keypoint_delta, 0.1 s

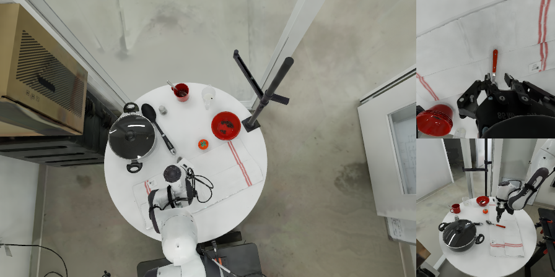R -141 1334 71, 0 100 0, -99 0 -11, 45. Camera 1424, 0 98 21, 100 0 0

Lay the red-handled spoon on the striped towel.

R501503501496500501505500501
